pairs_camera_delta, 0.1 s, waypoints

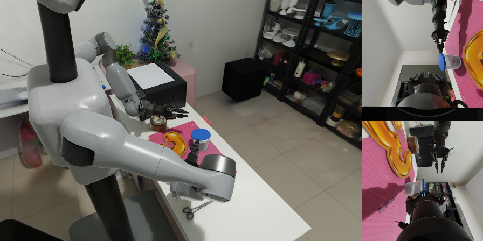R 89 105 1166, 29 -53 80, 2 -83 -56, 7. L 28 -33 1194, 98 14 -16, 0 77 64, 23. Camera 926, 0 -77 -64

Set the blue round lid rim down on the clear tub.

R: position x=+1 y=+3 z=-3 rotation rx=+0.0 ry=+0.0 rz=+0.2 grip=-7 | L: position x=+1 y=+0 z=+0 rotation rx=-0.1 ry=+0.0 rz=-0.4 grip=+1
